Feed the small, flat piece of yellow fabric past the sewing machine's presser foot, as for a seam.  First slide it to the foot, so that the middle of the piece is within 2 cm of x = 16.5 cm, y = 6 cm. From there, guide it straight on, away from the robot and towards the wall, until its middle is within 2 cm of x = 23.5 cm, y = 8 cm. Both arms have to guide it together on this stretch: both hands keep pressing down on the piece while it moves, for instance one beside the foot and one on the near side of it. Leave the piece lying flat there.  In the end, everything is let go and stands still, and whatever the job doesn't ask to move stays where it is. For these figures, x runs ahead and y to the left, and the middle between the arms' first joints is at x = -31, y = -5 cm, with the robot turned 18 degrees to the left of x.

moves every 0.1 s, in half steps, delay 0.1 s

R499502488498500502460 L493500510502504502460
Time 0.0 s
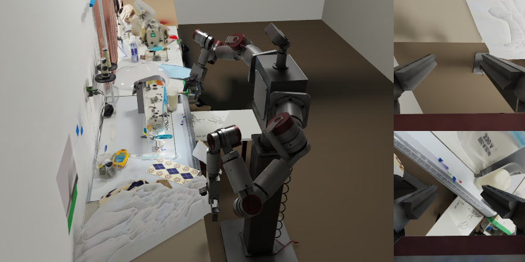C534 R488788754467594494432481571077e522747806 L517791521501600499489501599077e547743487

R501504480498500502460 L487500523504512504460
R503502482498498500460 L489498523504510504460e503478486
R503502480496498500460e495482510 L487498523504510504460e505470480
R501504476496498502461e495478512 L485498521504512506462
R499502480498498504475 L485498525504512506476
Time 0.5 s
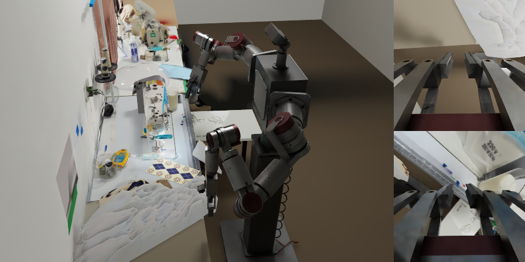C534 R488789749466594491432482571007e521747805 L514791526498600502497498600006e547740486

R501502476498498502494 L485498527504512506495
R503502474498498502500 L484498529504512506500e498484494
R501502476496498502500e488492497 L485498527504512506500e500480492
R501504476496498502500e492490500 L485496523504512506500
R501504478498500502500 L485498527504512506500
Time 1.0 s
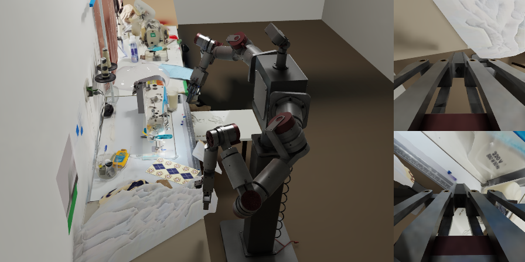C534 R488790743463592488433483572000e518747803 L510791532494600506507495600000e546738486

R501502476498500502500 L485498527504512506500
R501502474496498502500 L486498529506514504500
R501504474 L486498529506514504500
R503504476498498502500 L485500527504512506500
R503502476496498502500e491502488 L486500529504512506500
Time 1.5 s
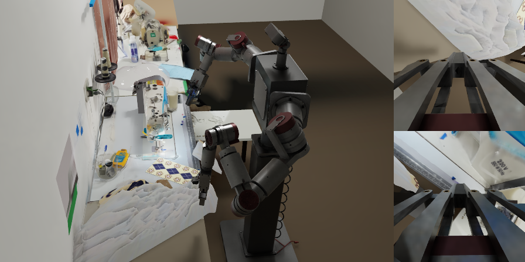C534 R487790736461591485434484573000e516748799 L506791538491599511517491598000e544739488

R501504476496500502500e493502490 L486498529504512504500
R501504476496500502500 L488498529504512504500
R501504474496498502500 L486498529506514506500
R501504476498498502500 L486500529506514506500
R503504476498498502500 L487500527504510506500
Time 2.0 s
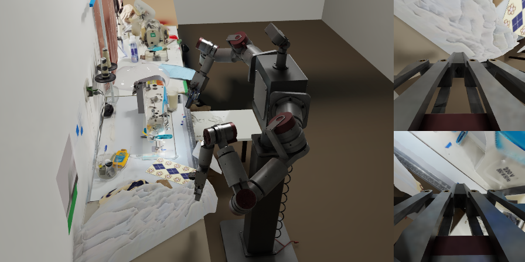C534 R487791729459589481435486574000e514750796 L501790544487598516528488595000e542740490

R503502474496498502500 L488498529504510506500
R501504476496498502500 L488498529504514504500
R501504476498498502500 L486500529504514504500
R503504476498500502500e503542454 L486500529506512506500
R503504474496500502500e511550449 L486498531506512506500
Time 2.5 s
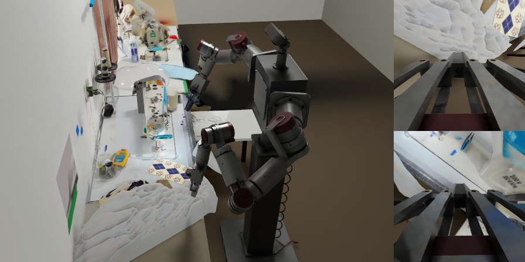C534 R485791723455587478435485575000e513754790 L497790551485597520538486592000e540741492

R508508471496500500500 L487498527504512504500
R507508474496498502500 L487498527504512504500
R505506474 L488500529504512506500
R505506476496500502500 L486500531504512506500
R505504474496500504500 L488500531506512506500
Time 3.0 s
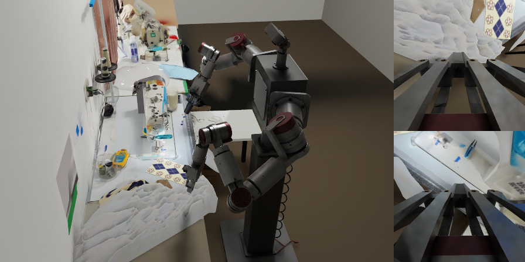C534 R485792716455585475435488575000e515762780 L493790557483595525547485587000e539742494

R505506474496500504500 L488498529506512506500
R505504474496498504500 L487500527504512504500
R505504476496498504500 L488500529504512504500
R505504476496500504500 L488500529506512506500
R505506476496500506500 L488500529506514506500
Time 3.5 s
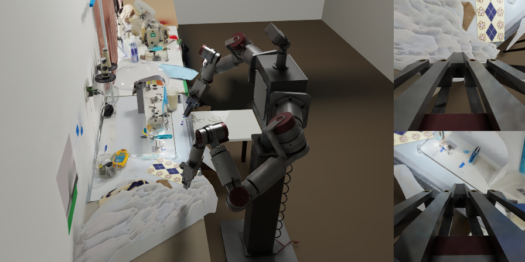C534 R485792709453584472436489576000e516766775 L489790563482593531556484581000e538744497

R505506474496500506500 L488500529504512504500
R505504474494500506500 L486498531504512504500
R505504476494498506500 L488498529504512506500
R505506478496500506500 L488500529506512506500
R505506478496500506500 L488502529506512506500
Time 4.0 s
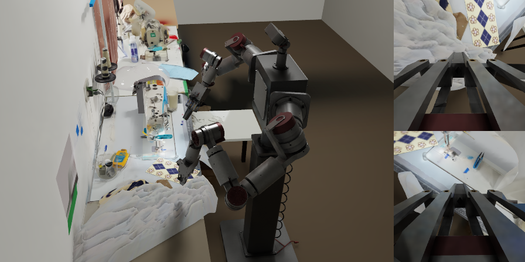C534 R484793703450581469437491577000e518769771 L485791569481591536565484574000e536745499

R507504476496498506500 L488502529504512504500
R507504476496500504500 L490500531504512504500
R505504474494500506500 L488500531506512506500
R505504476496500506500 L488500529506512506500
R507506478496500504500 L490502529504512504500
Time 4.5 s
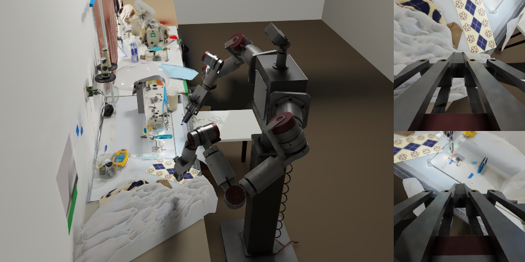C534 R484794696448578466438491578000e521772767 L481791575481589542572484567000e535746501

R505506476496498504500 L490502529504512504500
R505506476496498504500 L488502531506512506500
R505506476496500502500 L488502531506512506500
R505506474496500502500 L488502531504512504500
R503506476 L490502529504512504500
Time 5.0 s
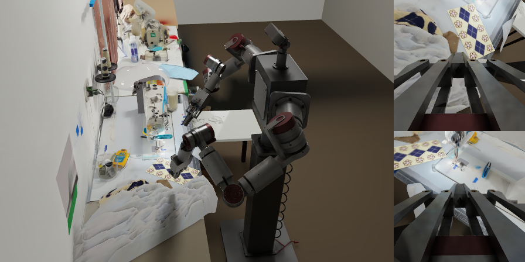C534 R484795689445575463438493578000e524775764 L477793581482587546579485559000e534747504

R503506476498498502500 L490500529506512506500
R503506474496498502500 L490502529506512506500
R503506474496500502500 L488504531504512504500
R503506476496500502500 L488504531504512504500
R503506474496498502500 L488502531506512506500
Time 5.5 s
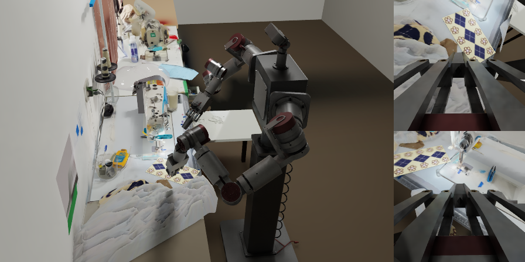C534 R483795683443572460438494578000e526777762 L473794587484584551585486550000e532748508

R503506476498498502500 L490502529506512504500
R503506476498500502500 L492504529506512504500
R503506474496500502500e517512489 L490504531506512506500
R503506474496498502500e520512491 L490506531504512506500
R505508476496498502500 L490506531504512504500
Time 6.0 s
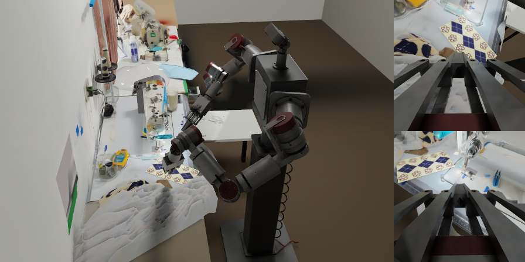C534 R483796676441569458439495579000e529779760 L469796593485582556591488541000e530748511

R505508476 L490506531506512504500
R503508478498500502500 L490504529506512506500
R503506474496500502500 L492506529506512506500
R503508474496500502500 L492508529506512504500
R503510474 L490510529504512504500
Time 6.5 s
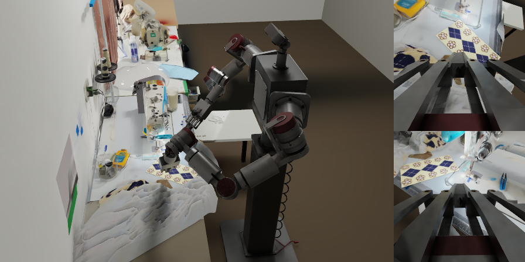C534 R482798670439565456439497579000e532780758 L465799599488579560595491531000e528749516

R505510476496498502500 L490508531504512504500
R503506474e518508495 L490508531506512506500
R503508478498500502500 L492508529506512506500
R505508476496500502500 L493510524506510504500
R505510478 L493510522506510504500
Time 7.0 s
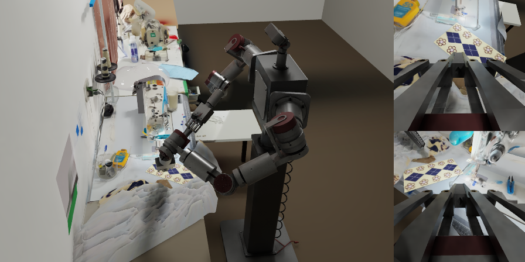C534 R482799663437562453439498579000e535782756 L462802604491576564598494521000e526748521

R503510482498498500500 L495512522504510504500
R503508484 L497510522504508502500
R503508486498500502500 L497506520504508502500
R503506486 L497506518504508504500
R503508488 L497504518504506504500
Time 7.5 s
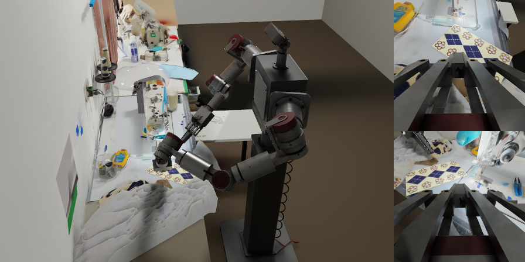C534 R482801659436560452439499579000e537783755 L460806608494574567599497513000e525748526

R503506488498498500500 L499504516504506502500
R503504488 L499504514502506502500
R504506492 L499502514502504502500
R502506496e514504495 L501500512
R502504494498500500500e514506497 L501502510504504502500
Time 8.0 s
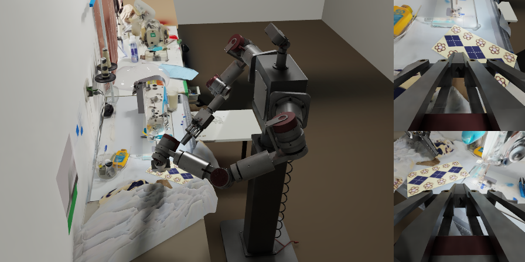C534 R482801656436559451439499579000e538783754 L459807609495574568599497511000e524748528

R504506494 L501504510504506502500
R504506496 L503502512
R504506496 L503500512
R504504494 L501500510502504502500
R504504494 L501502510
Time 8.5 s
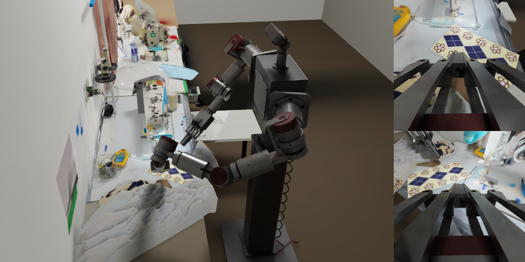C534 R482802655436559451439500579000e539784754 L459809610496573569600498508000e523747529

R504504496500500502500 L503500510
R504504496 L503500510502504502500
R504506496 L502502508
R502504496 L501500510
R502504498 L501500510502504502500
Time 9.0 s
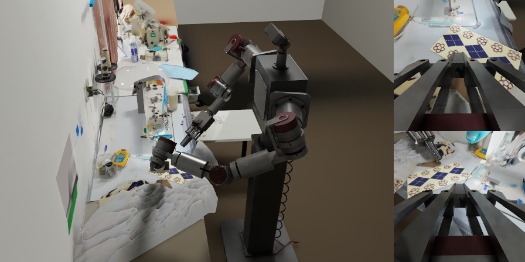C534 R482803654435558451439500580000e540784753 L458810610496572569600499507000e523747531

R504504496498498500500 L503500510
R504504496 L503500510502504502500
R504506498 L503500510
R502506498 L501500510
R502504498e512504495 L500498508504504500500
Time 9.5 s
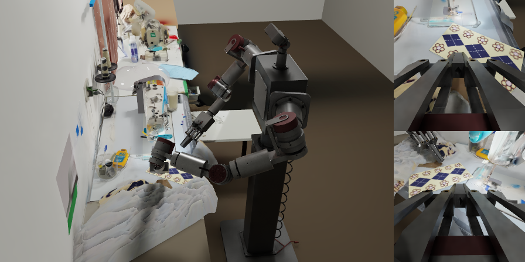C534 R482803653435557449439500579000e541784754 L458811611497572569600500505000e522746532

Re512504495 L502496508
R506502500 L503494510
R504502500 L502496508
L504496508
L502498504
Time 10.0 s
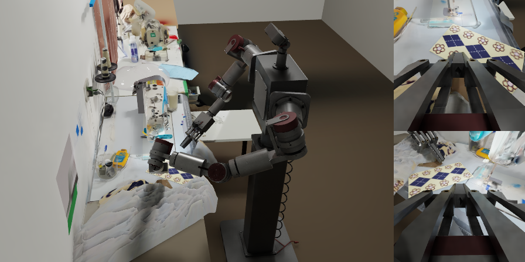C534 R482803653435557450439500579000e542785753 L458811612498571570600500504000e522746533

hold
hold
hold
hold
L500502500
L502504502
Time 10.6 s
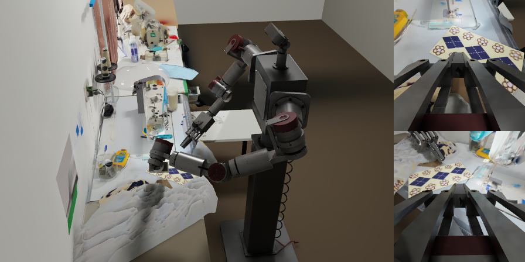C534 R482803653435557450439500579000e542785753 L458811612498571571600500503000e522746533

L502504502
L502504502
L502506502
L502506502
hold
L502504500
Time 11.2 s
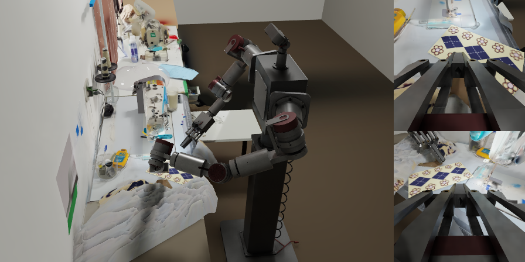C534 R482803653435557450439500579000e542785753 L459812612498571571600500503000e522746533

hold
L502504500
L502506500
L502506502
L502506502
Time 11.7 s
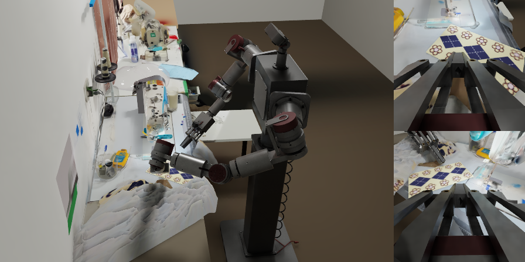C534 R482803653435557450439500579000e542785753 L459813613498571571600500503000e523747533

hold
L500504500
L500504500
Re510504497 L502504502
Re512504497 L502506502
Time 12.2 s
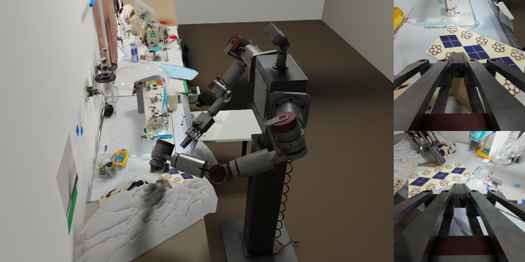C534 R482804653435557449439500579000e542785753 L460813613498571571600500503000e523748533

L502506500
L502506500
L502504500
L500504500
L500506500
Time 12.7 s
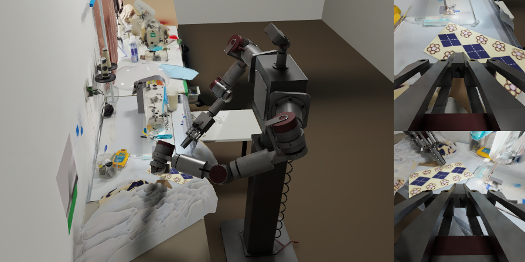C534 R482804653435557449439500579000e543785753 L460814613498571571600500503000e523748533

L500506500
L500506500
L500506500
L500506500
L500506500
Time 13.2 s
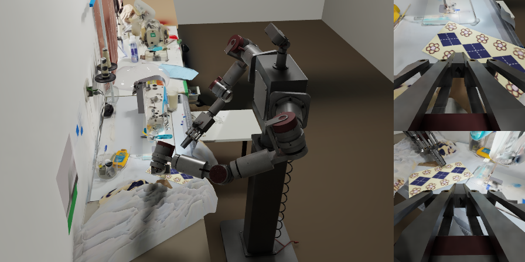C534 R482804653435557449439500579000e543785753 L460816613498571571600500503000e523748534

L500504500
L500506500
L500506500
L500506500
L500500500
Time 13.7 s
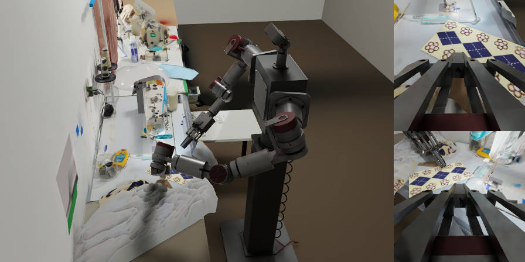C534 R482804653435557449439500579000e543785753 L460816614498570571600500503000e523749534

L500500500
hold
hold
L500504496
L500506494
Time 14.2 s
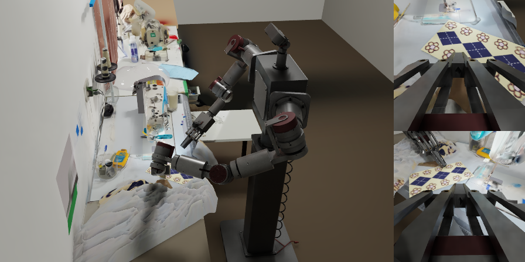C534 R482804653435557449439500579000e543785753 L460816614498570571600500503000e524749534

L498504500500496500500
L494504506500492500500
L493504514500484500500
L489504521500478500500
L495508512500484502500
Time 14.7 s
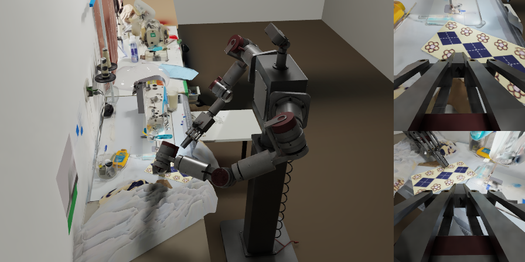C534 R482804653435557449439500579000e543785753 L458816617490570571599500515000e526753532

L497506516500484502500
L495504522500478500500
L499506520500484502500
L499506518500486502500
L499504522500482500500
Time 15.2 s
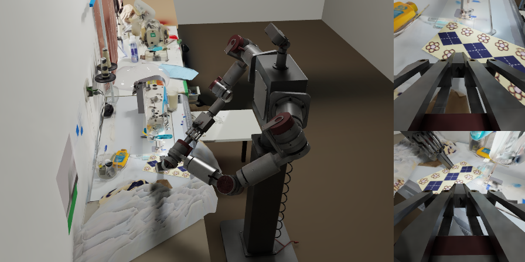C534 R482804653435557449439500579000e543785753 L456816622477569569595500531000e532759530

L501504522500482502500
L503504512500492502500
R500504500 L503504512500494500500
R500508500 L501504516500488500500
R500508500 L503504518500488502500
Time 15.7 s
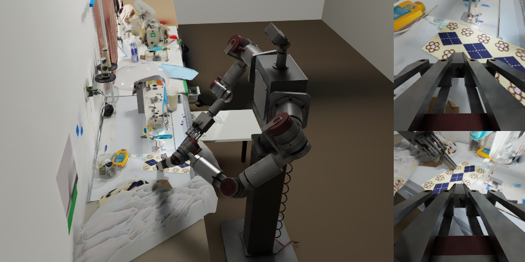C534 R482804653435557449439500579000e544785753 L455816626468568566590500543000e535763530

R500508500 L505504516500490500500
R500508502 L505504514500492500500
R500508502 L503504512500492500500
R500510500e512504501 L503504512500494500500
R500510500e512504501 L505504512500494500500
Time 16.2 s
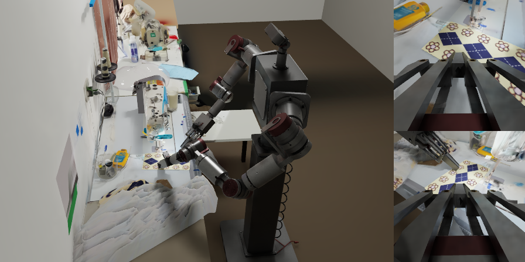C534 R482806653435557449439500579000e544785754 L455816630462568563586501551000e537766533

R502510502 L505502510500494500500
R502508500 L504504508498494500500
R500508500 L502504508
R500506500 L502502508500496500500
R500506500 L502502506
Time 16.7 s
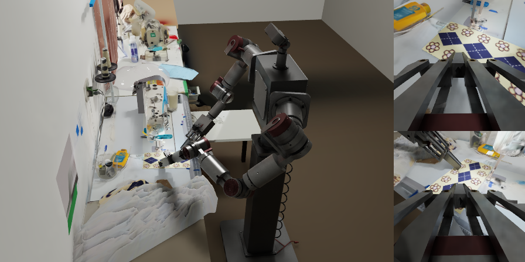C534 R482808652435557449439500579000e546786755 L455816632459568561583500555000e539767535

R500506500 L504504506500496500500
R500506500 L502502506
R500504500 L502504506
R500504502 L502504502500498500500
R500504502 L502502502
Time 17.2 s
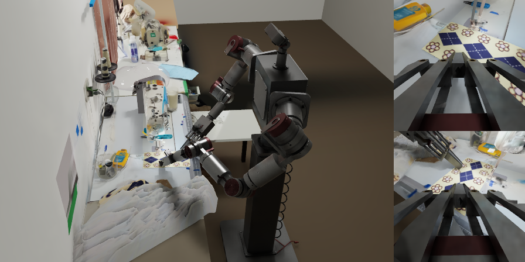C534 R482809652435557449438500579000e546786755 L456816633457567560582501558000e540768536

R500504500 L502502504500498500500
R500504500 L502504504500496498500
R500506500 L502504504
R500506500 L502502504500498500500
R500506500 L502502504500496500500
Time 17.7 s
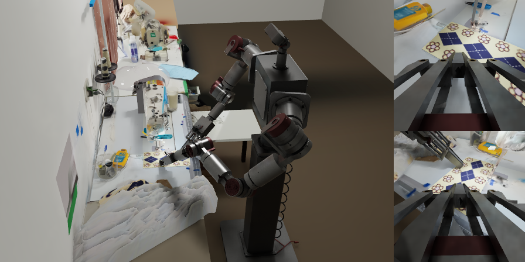C534 R482810652435557449439500579000e547786756 L456816634456567559580500559000e540769537

R500506500 L502504504
R500504502 L502504504
L504502502
hold
hold
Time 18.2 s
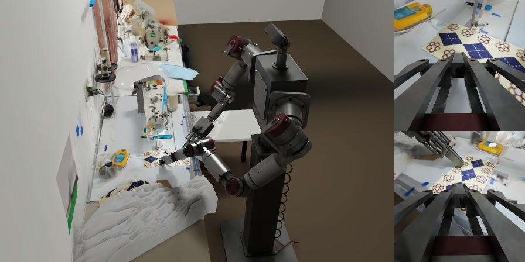C534 R482811653435557449439500579000e547786756 L456816635455567559580501560000e541769538

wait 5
R500502500
R500506500
R500506500
R500506500
R500504500
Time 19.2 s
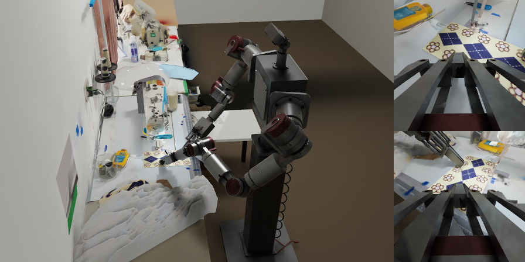C534 R482812653435557449439500579000e547786756 L456816635455567559580501560000e541769538

R500504500
R500506500
R500506500
R500506500
R500504500
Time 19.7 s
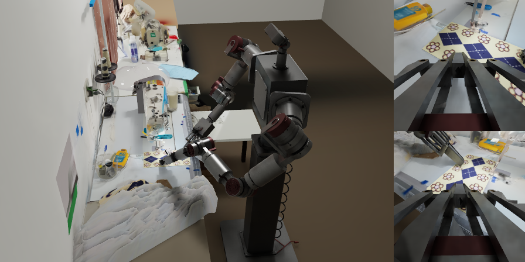C534 R482813652435557449439500579000e547786757 L456816635455567559580501560000e541769538

R500506500
R500506500
R500504500
R500506500
R500506500
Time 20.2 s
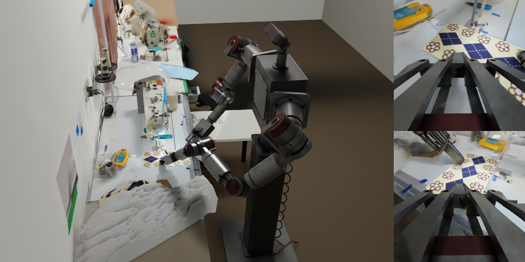C534 R482814652435557449439500579000e548786757 L456816635455567559580501560000e541769538

R500506500
R500504500
R500504500
R500506500
R502506500
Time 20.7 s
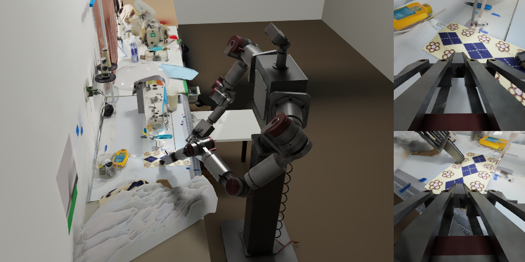C534 R482815652435557449438501579000e548786757 L456816635455567559580501560000e541769538

R500506502
R500506502
R500500500
hold
hold
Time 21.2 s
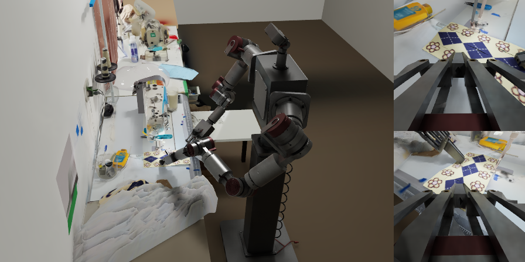C534 R482815652435556449439501579000e548786758 L456816635455567559580501560000e541769538

hold
R502502500
R502504502
R502504502
hold
R502502502
hold
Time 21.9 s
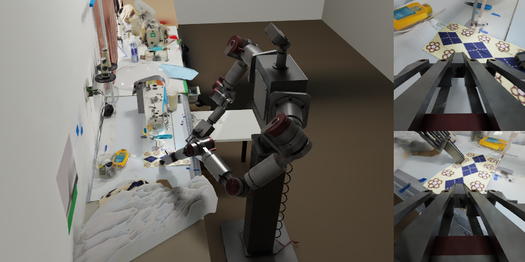C534 R482815652435556449439500579000e548787758 L456816635455567559580501560000e541769538

hold
hold
hold
hold
hold
R496504502 L496504498
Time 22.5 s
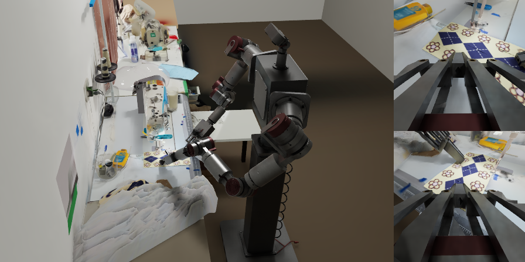C534 R482815652435556449439500579000e548786758 L456816635455567559580501560000e540769538

R492504502 L490506497
R482502501 L482504497
R474502503498500502500 L476502499500498500500
R474502503 L474502499
R472504506 L474502499
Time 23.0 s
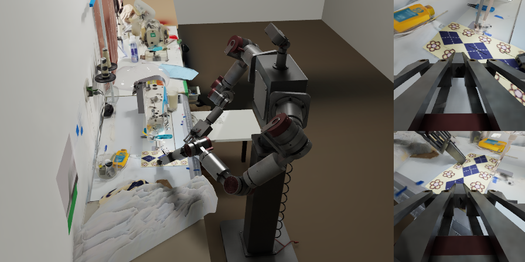C534 R478815652435555448438501579000e546786759 L451816635455567559579500561000e538767540

R470502504 L472502500502500502500
R472502504 L474502499
R472502504 L474502497
R470502504500500502500 L472502498
R470502504 L474502497
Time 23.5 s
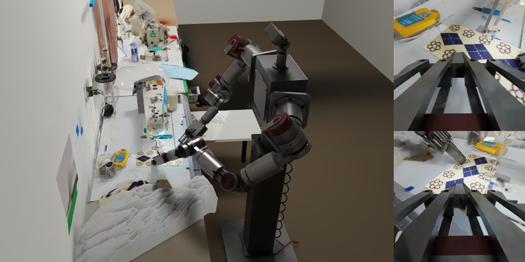C534 R471815652434554448438501578000e542785759 L444816635454565560580500561000e535764541

R474502503 L476502499
R478502501 L478502499502500500500
R478504501498502502500 L480502499
R480502501 L482502497
R490504503 L490500499
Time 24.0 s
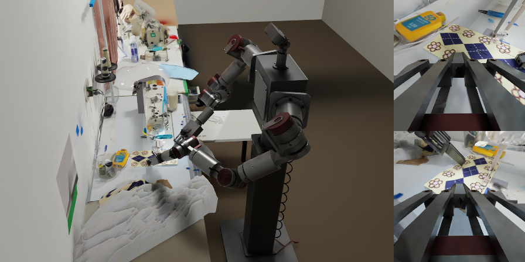C534 R465815652433553447438501579000e539784760 L438816635454565561580500560000e532761544

R490502503 L492502498
R488502503 L488504499
R490504503 L490502499
R494480502 L498478498
R498454502 L500456498
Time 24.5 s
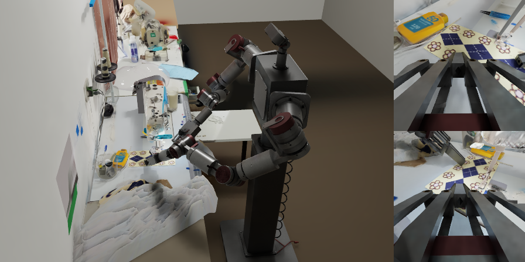C534 R463815653434554448439501579000e538783760 L437816635455566560579499561000e531759545

R498466500 L498468496
R498488498 L496486498
L498498500
hold
hold
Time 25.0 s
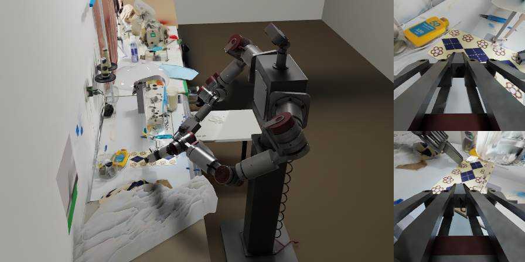C534 R463811653434554448439501579000e536783759 L437812635455566560580500561000e530758543

hold
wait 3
R511484509500498500540 L509486487500500502540
R521470519500500500540 L519472477500500502540
R534454530500500500540 L526458461500500500540
R546444536500500500540 L533446450500500500540
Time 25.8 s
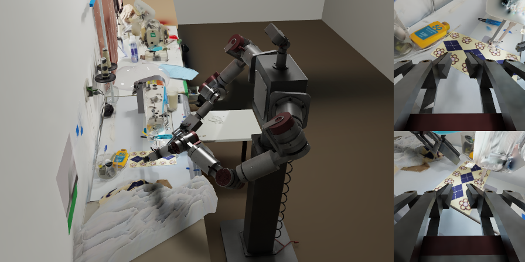C534 R467804657434554448438501579040e537782761 L440805631454565561580500560042e531759538

R546442538500500500540 L535442446498498500540
R546442536500500500529 L533446448498498500528
R533456526500500500514 L524460461498500500512
R523472517 L516474471
R511488509 L507488486
